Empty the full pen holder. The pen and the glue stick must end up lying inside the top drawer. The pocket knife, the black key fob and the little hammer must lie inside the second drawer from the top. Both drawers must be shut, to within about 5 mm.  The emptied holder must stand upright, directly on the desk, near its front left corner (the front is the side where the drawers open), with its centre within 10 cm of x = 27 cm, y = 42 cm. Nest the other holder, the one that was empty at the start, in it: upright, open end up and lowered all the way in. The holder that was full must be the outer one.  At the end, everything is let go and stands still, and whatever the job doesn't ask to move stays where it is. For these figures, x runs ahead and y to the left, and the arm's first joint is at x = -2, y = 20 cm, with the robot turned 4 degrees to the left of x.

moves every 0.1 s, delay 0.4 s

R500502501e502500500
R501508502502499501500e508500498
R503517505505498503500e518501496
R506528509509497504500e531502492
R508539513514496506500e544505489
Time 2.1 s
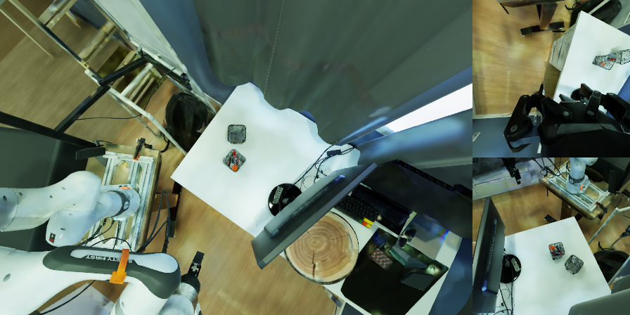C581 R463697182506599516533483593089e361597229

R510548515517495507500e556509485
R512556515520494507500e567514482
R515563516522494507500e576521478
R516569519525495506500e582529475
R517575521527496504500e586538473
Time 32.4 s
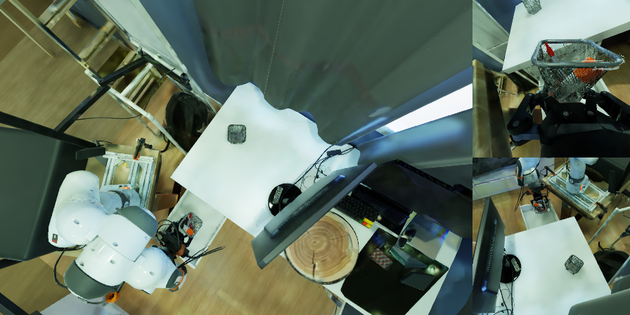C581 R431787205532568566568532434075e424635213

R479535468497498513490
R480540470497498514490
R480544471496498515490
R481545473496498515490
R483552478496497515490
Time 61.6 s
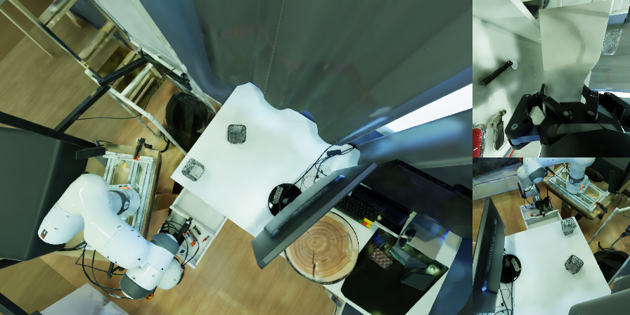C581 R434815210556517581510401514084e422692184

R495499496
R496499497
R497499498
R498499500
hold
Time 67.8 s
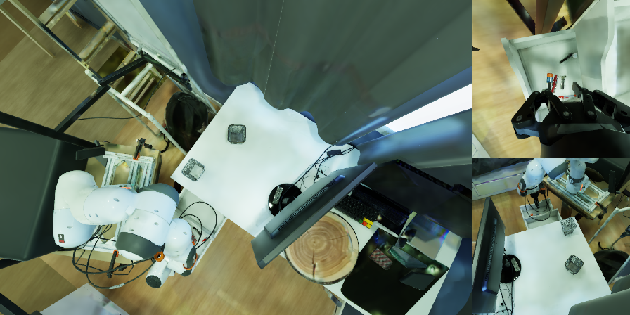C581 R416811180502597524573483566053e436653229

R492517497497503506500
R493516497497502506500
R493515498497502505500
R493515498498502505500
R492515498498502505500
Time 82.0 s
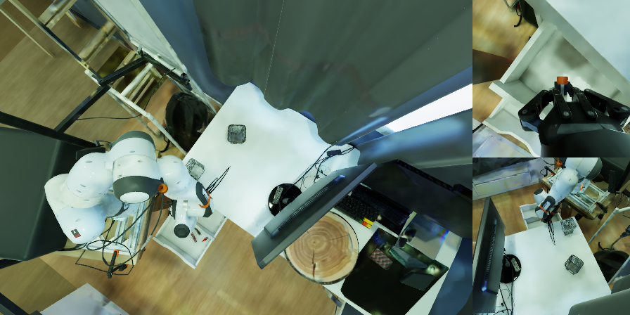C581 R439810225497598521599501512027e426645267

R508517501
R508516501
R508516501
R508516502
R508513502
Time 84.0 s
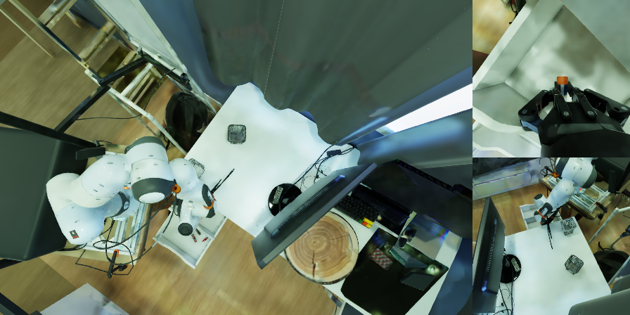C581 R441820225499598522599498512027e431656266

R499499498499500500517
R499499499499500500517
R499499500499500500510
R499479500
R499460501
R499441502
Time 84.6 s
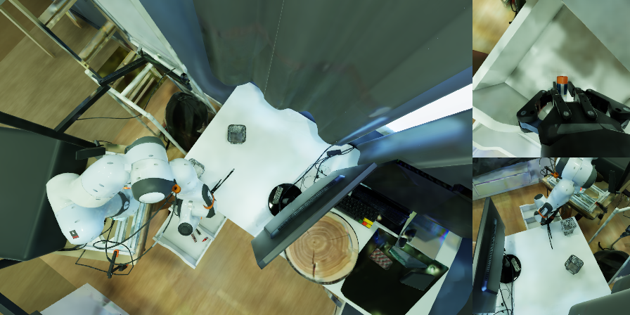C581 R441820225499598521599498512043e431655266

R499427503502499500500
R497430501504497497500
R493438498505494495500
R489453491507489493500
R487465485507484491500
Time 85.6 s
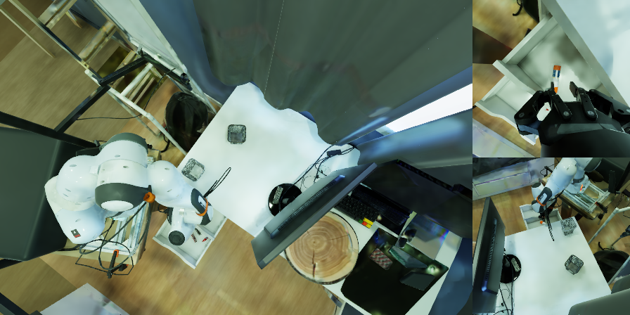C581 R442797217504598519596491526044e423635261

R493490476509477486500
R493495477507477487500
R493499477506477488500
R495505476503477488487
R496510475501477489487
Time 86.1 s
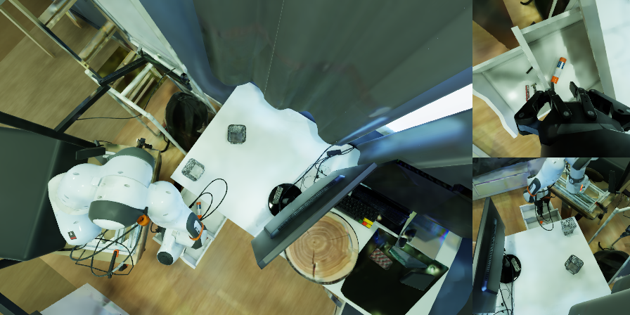C581 R439794205514594530580472553044e426634250

R496515475498477489490
R496520475495478489500
R497525475492479489500
R498529476490480488500
R498532478489480488500
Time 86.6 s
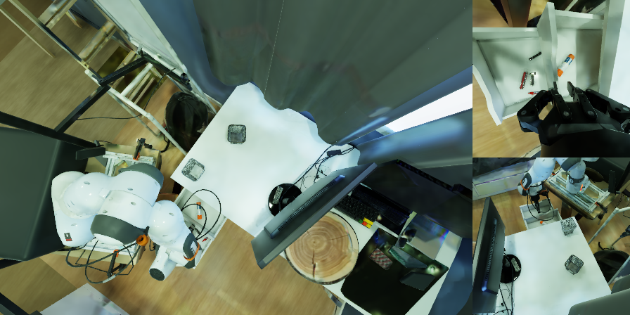C581 R436795196519592533556462573030e430638241

R498534477489480488500
R498534476488480488500
R499534474488480488500
R499534474488480488500
R500534474488480487500
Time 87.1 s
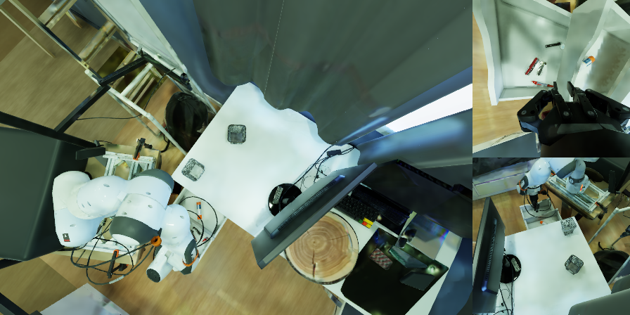C581 R434804186524594524529469591031e435648239

R500532475488481488500
R501529478490483489500
R502525481492485490500
R504517487495490493500
R504514489496492493500
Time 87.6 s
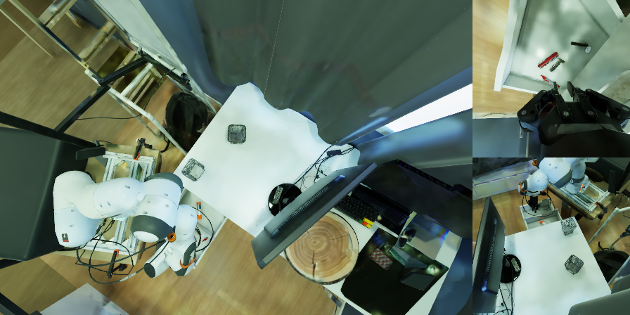C581 R432815177532594513502486599031e439662237

R506511491497493493500
R506509492497493493500
R505509492498494494500
R505508492498494494500e501521501
R505508492498494494500e500523504
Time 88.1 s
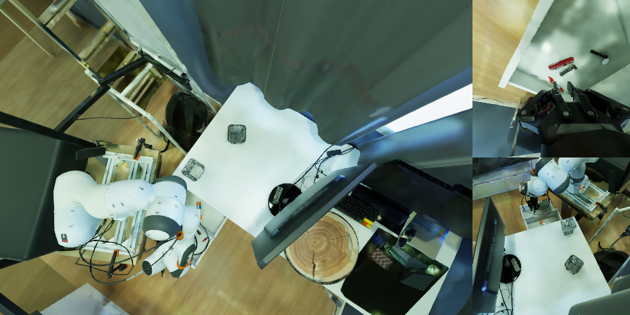C581 R430822172537593508488496599031e440672236

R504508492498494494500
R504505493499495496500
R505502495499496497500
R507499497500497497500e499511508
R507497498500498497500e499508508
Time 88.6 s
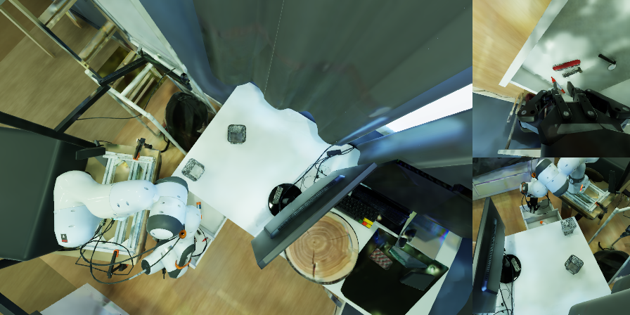C581 R430825170541591507482501598031e441677236

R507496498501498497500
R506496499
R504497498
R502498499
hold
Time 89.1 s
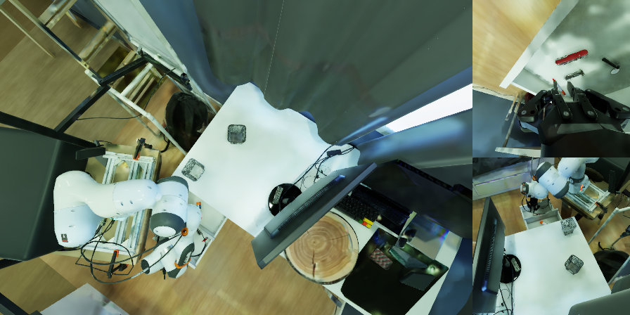C581 R430827169542591506479503598031e441681237

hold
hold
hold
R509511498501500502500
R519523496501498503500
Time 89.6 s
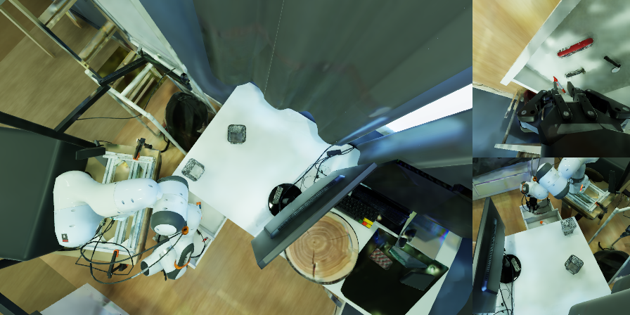C581 R431826168544590507478503597031e441682237

R517523496500498504500
R518531495500498505500
R517535496500498506500
R512530497500498506500
R511531497500498505500e499512484
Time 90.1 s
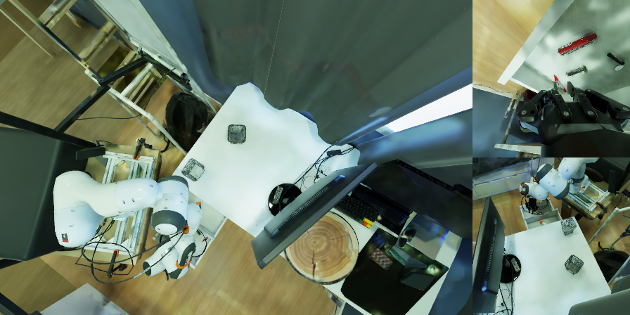C581 R436829167545589509477502597031e440684238

R510529497499499504500e499509480
R510527497499500503500
R510523498
R508519498
R505515498e500497479
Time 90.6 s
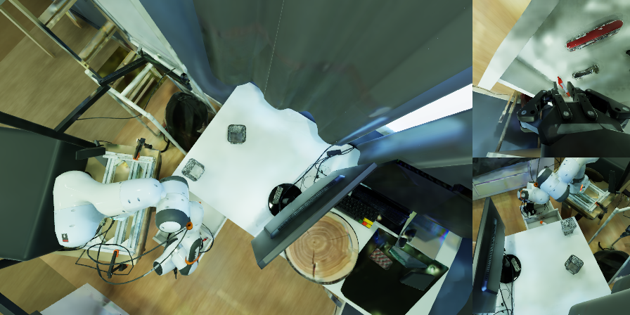C581 R442838167541590510475501597031e440691237

R504511500e501493480
R505508501
R506505502
R506503503
R506501505
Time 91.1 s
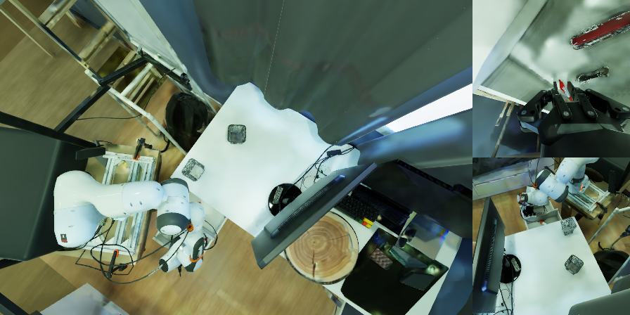C581 R445844168541591510475500597031e439694235

R506500505e502485486
R505499504e502485486
R505498502
R504498501
R503498500
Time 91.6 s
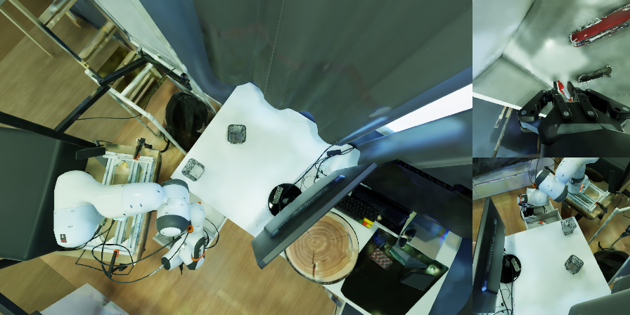C581 R447846170541591510475500597031e439694234

R503498500
R503498500
R503498500
R502498499
R500498499
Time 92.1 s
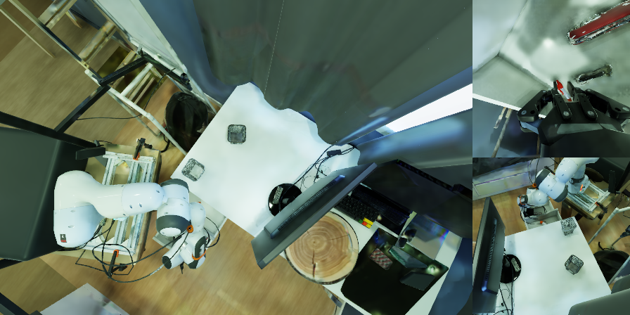C581 R447846170540591510476500597031e440693233

R498499499
R498499500
R498500500
hold
hold
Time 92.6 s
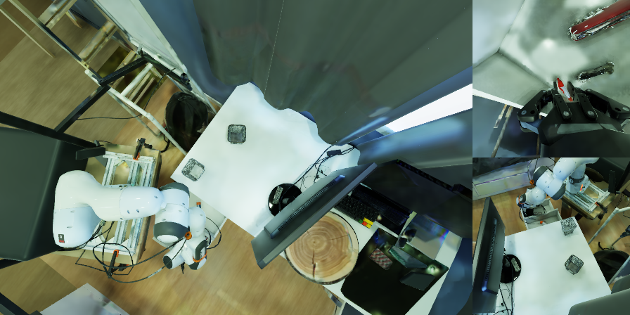C581 R448845170540591510475501597031e440690230

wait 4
R497500505
R496500509500498501500
R497500512500495502500
R498501514499493502500
R499500512499493502500
R500500510499490503500
R500500509498488503500
R501500506498490502500
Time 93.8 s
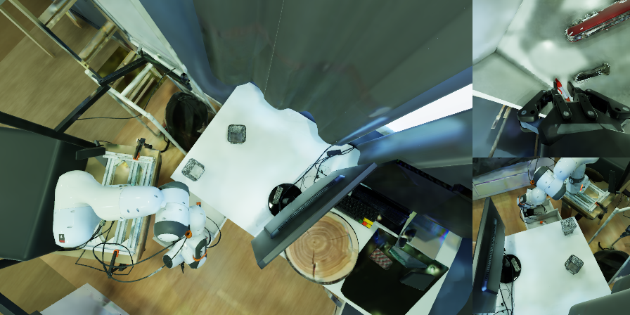C581 R448845173538592511472501596031e440690232

R502500504498488502500
R503500503498486503500
R502500501498489502500
R503501499498493501500
R502502498499496500500
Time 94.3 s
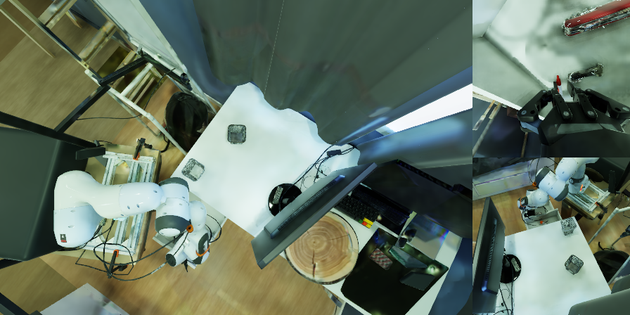C581 R448846177534593514461501592031e440690235

R501503497
R500503496
R500503496
R501503496
R501503497
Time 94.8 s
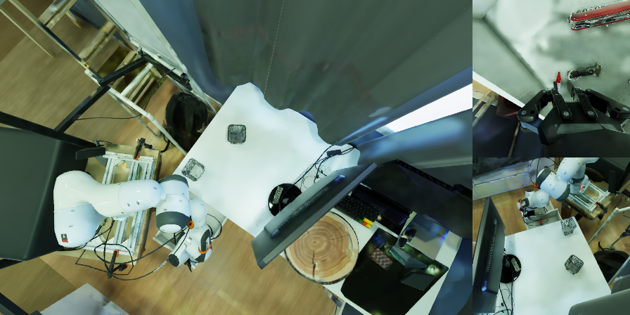C581 R448845178531594516452501588031e440690238

R501503499
R501503500
R501502501
hold
hold
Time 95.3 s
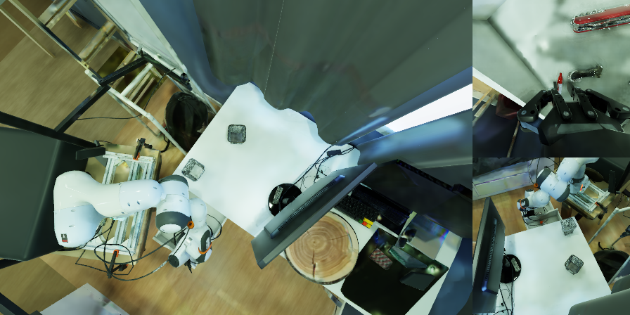C581 R448845177531594515451502587031e440690238

hold
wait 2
R501499501501501500470
R500499500500501500470
R500499500500501500472
R500500500500501500482
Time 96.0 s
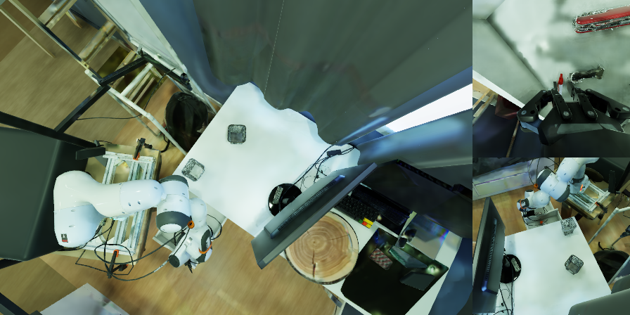C581 R448846177531594515450502587031e440691238

R500500500500501500489
R500500500500501500489
R500500500500501500489
hold
hold
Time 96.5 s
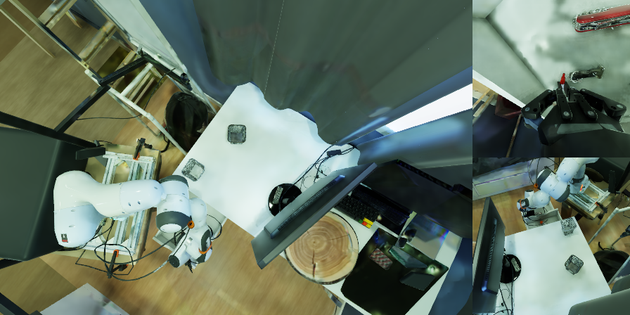C581 R448846177531594516451502587012e440691238

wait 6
R495489497
R490479493
R481472484
R475467478
R475468479e502485495
R474469478e502487492
R473470477502497499490
R470471475501497500490
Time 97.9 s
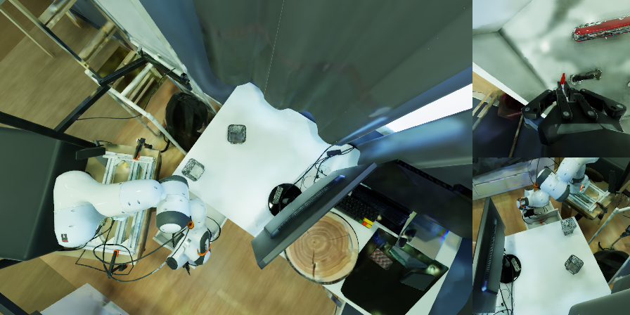C581 R445843173530594514452502588012e440690237

R475456484501498499490
R480440493501500499490
R487425504502501498490e501446517
R493414512502502498490e499436527
R494409518502504498490
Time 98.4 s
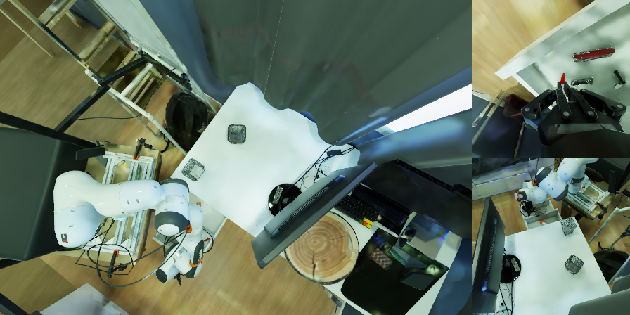C581 R435833161530595513454502589012e440686236

R495433521502503499490
R493435523503504498490
R496441529504504498490e488448529
R500441533504505498490e483446534
R508455543503504498490
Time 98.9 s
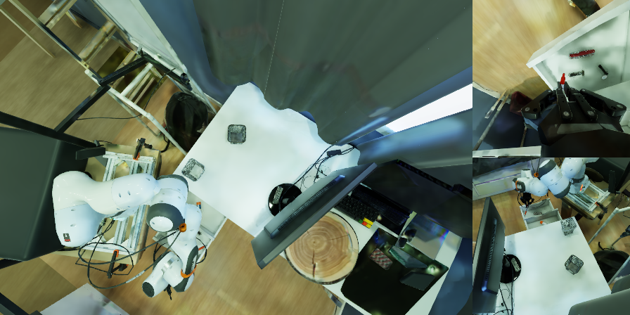C581 R432807158530595511457504590012e440674242

R514471552503503499490
R517484557503502500490
R510490541
R511493537500502500490
R513495537500503499490
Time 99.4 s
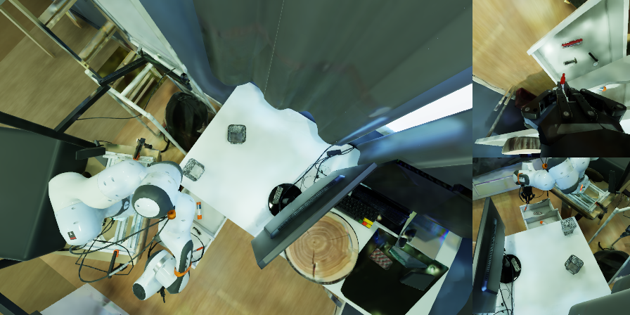C581 R434791167533594511461503592012e436661254

R516496541500504499490
R513496534499503499490
R514496537499503499490
R515496539499503499490
R517497543500503499490
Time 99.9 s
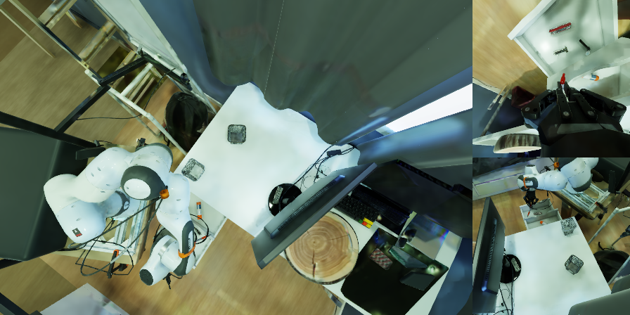C581 R441789181532594512463501593012e430655267

R511496534
R508509528
R505522522499502500490
R503525516
R506532513
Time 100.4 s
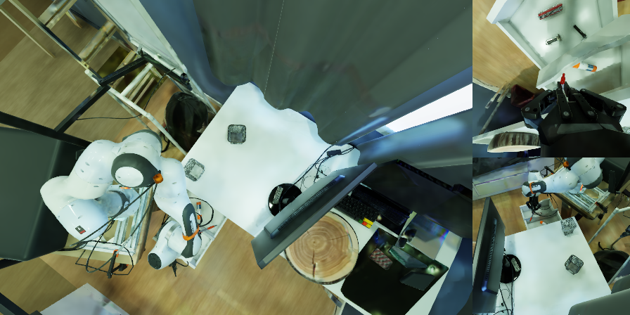C581 R448790193533594511465501594012e425651275

R509538510
R510542507
R514541512
R516537516
R518531518
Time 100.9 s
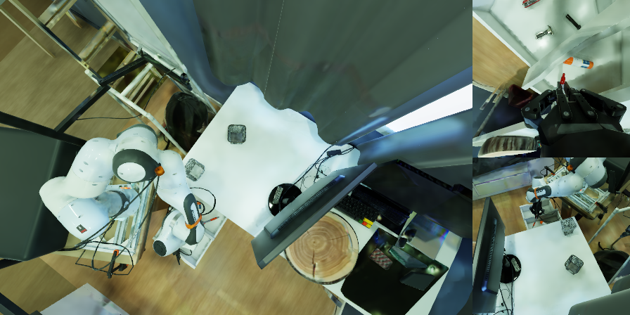C581 R451797203534593512467500594012e423653279

R517526517
R512517510
R508516505497500501490
R505516501497500501490
R503516500497500501490
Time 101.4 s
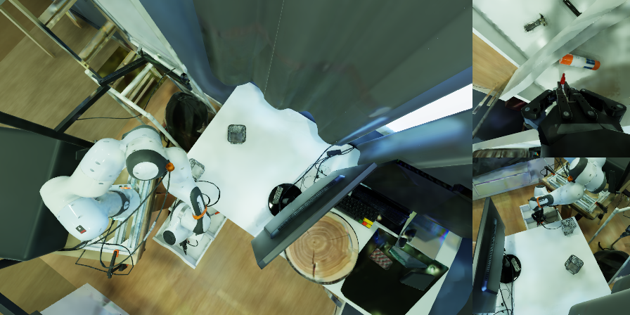C581 R457810212534593513467499594012e424661281

R502516500497500501490
R502515499497501501490
R502514499497501501490
R502513499
R502513499
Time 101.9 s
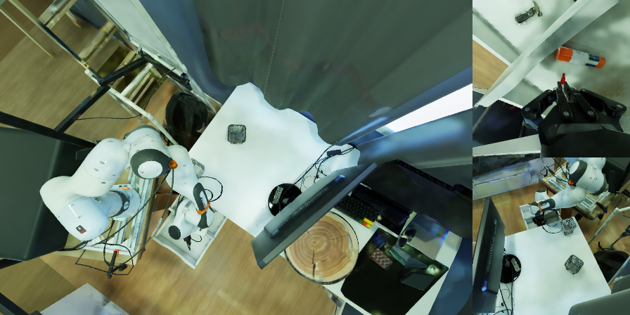C581 R459815215534593513466499594012e425665282

R502511498
R501508497
R501505496
R500504496
R500503496
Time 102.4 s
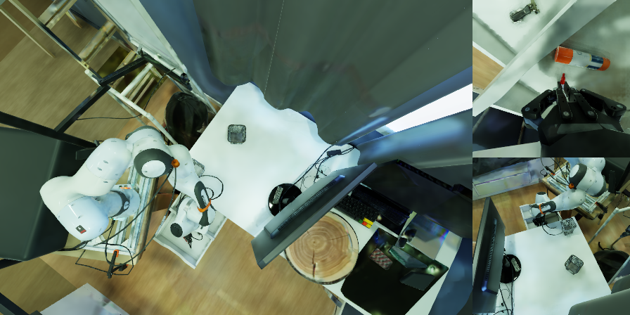C581 R460818216533593512467500594012e425668283

R500503497
R500502498
R501502498
R501500499
hold
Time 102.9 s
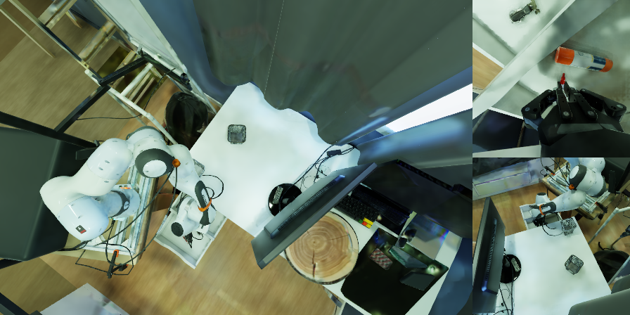C581 R460819215533594511467501595012e425669283

hold
hold
hold
hold
R500499501500499499517
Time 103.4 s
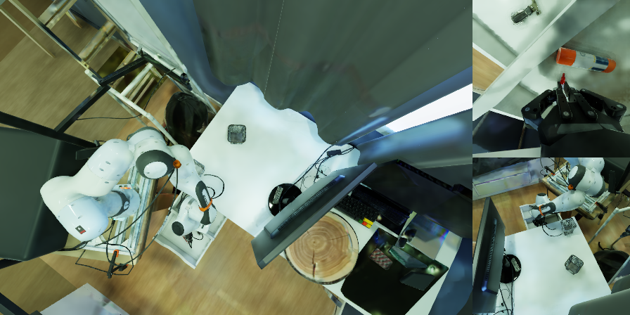C581 R460820215533594510468501595012e425670282

R500499501500499500517
R500499501500500500517
R499499501501500500508
R499478500
R498457499
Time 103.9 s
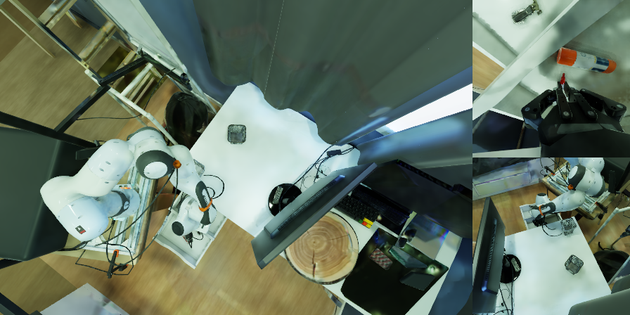C581 R460820215533594510467502594021e425669282

R497438498
R495424500
R487429498505503501472
R479440497509505503472
R469459488515509505474
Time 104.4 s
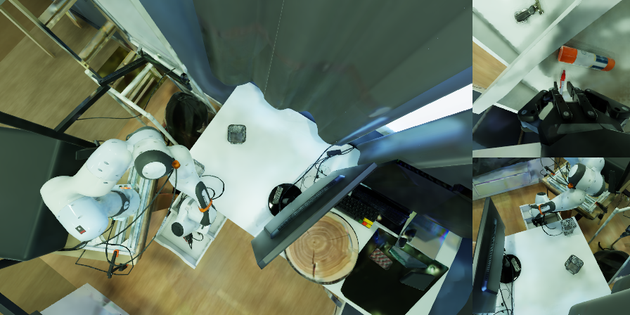C581 R461814213533594509466503594029e425664281

R464475481520511506484
R472486486518510504494
R472491482519511504500
R472493482521511505500
R477494489518509505500
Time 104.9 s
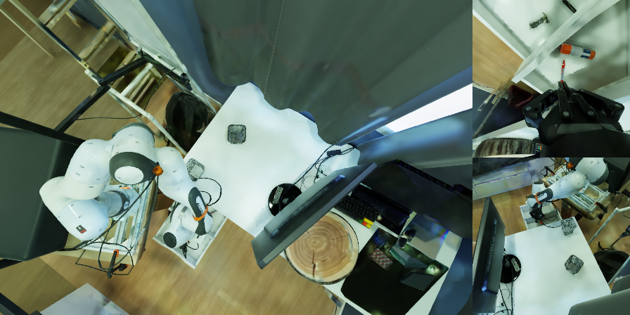C581 R456796207531594514471496596000e423648274

R476494484519510505500
R474495481520511506500
R479496485517509506500
R477499480518510507500
R474501477521511508500
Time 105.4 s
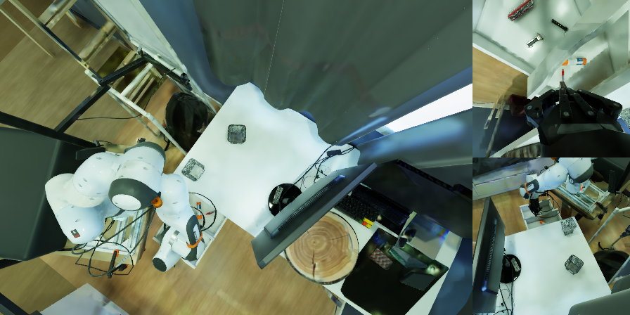C581 R447794198530591527481478596000e429645259

R479502484517508508500
R479509486518509508500
R479514491521510510500
R481525500524511511500
R483534505526512512500
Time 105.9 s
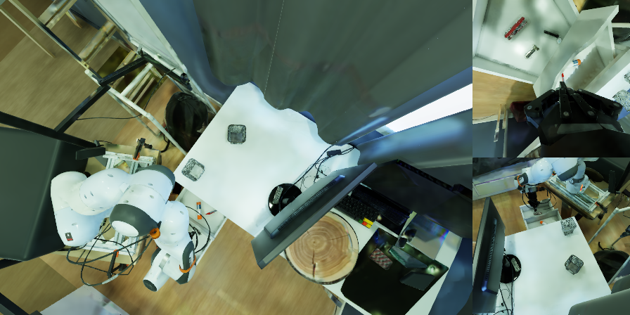C581 R438793189532585542495457590000e434648240

R485542512527512512500
R486547517528512513500
R488546520527511512500
R489544521526510512500
R493533524521507511500
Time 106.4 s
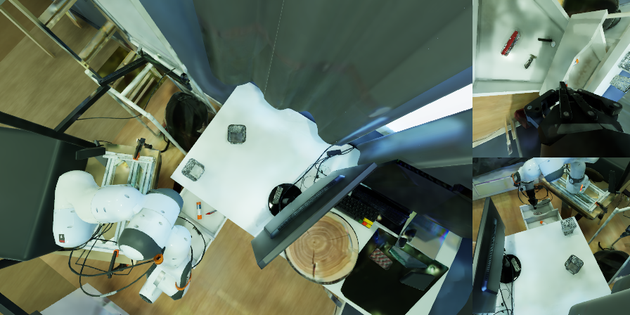C581 R434798186535577554508440580000e437657225

R498522526517505509500
R504511529512502508500
R508504530509501507500
R514501536507501506500
R517500543506501506500
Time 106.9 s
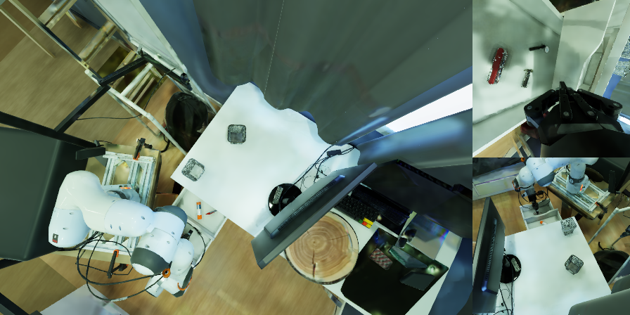C581 R432814191539563567522423560000e437673211

R519499549505501506500
R516497545505502506500
R517496548504502506500
R517496549503502507500
R519495552503502506500
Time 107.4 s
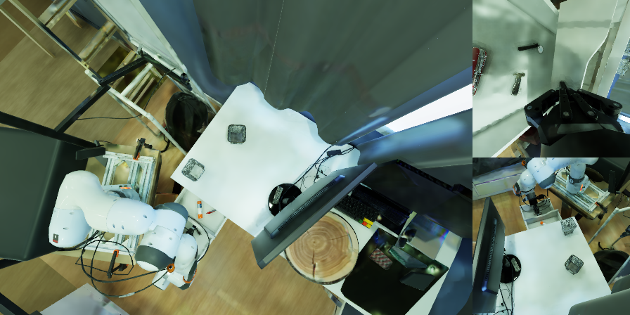C581 R439816200538561570522421557000e438675215

R513495545503502506500
R514495546504502506500
R513495545504502506500
R513495544503502506500
R511495541503502506500
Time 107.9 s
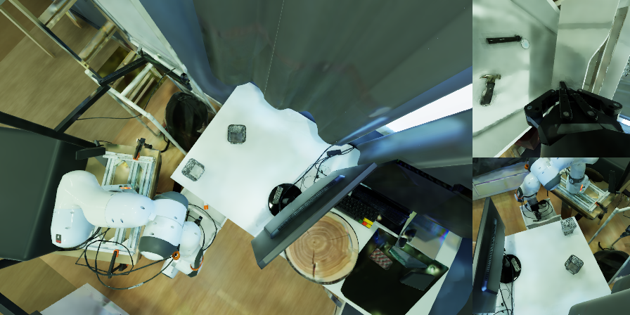C581 R449816213538560570522421557000e440672223

R506495534503502506500
R504495530503502506500
R502495526503503506500
R500495524503503506500
R498495521503502506500
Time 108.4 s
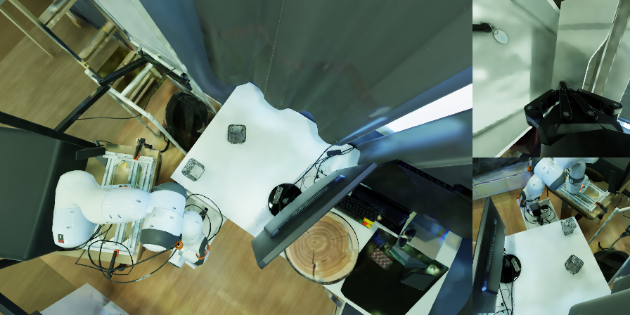C581 R456816224537560570522420557000e440669230

R497495520503502506500
R497495520503502506500
R498496521503502506500
R498496522504502506500
R499496523504502505500
